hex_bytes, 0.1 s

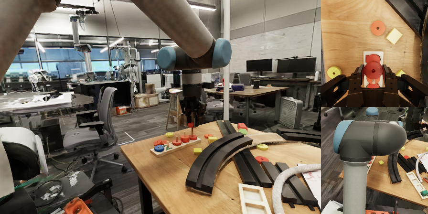R 120 213 660, 0 100 0, 53 0 -85, 33. Camera 302, -1 22 98, 100 5 0

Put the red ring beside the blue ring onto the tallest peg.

800802808800800800CC0
